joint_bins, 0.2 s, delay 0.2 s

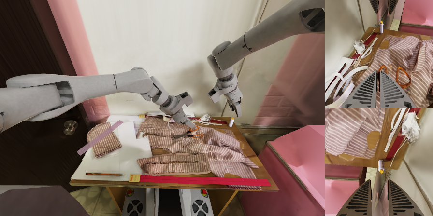R joints 33 -20 -149 -82 29 -38 63, 340 -372 117, 8 -51 -86, 99 13 1, 46. L joints 12 32 84 -94 -62 46 -16, 294 -134 58, 19 -61 -77, -96 -29 0, 6. Base. Camera -231 26 549, 82 1 -58, 0 -100 0

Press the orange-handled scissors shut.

128 128 128 128 128 128 128 97 128 128 127 127 127 128 128 0 128 128 128
